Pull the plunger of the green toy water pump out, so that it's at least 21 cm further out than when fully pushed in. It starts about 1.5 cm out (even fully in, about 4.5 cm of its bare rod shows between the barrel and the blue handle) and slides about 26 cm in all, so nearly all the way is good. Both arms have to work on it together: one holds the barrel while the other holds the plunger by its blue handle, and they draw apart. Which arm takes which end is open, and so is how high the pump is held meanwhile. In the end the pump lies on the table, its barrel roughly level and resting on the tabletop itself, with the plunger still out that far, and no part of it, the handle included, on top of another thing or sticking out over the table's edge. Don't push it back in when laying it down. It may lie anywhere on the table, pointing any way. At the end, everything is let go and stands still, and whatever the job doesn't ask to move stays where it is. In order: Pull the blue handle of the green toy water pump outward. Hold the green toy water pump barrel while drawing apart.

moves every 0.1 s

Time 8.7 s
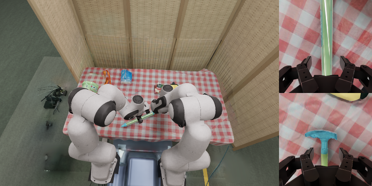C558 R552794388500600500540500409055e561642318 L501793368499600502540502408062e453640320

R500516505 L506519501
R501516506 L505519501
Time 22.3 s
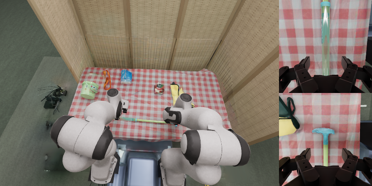C558 R572776359500600500490500400068e566632277 L463776370500600501491501400068e452633287

hold
hold
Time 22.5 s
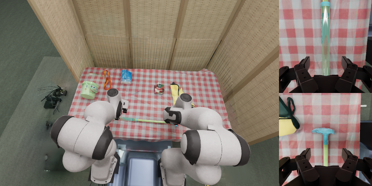C558 R572776359500600500490500400068e566632277 L463776370500600501491501400068e452633287

done
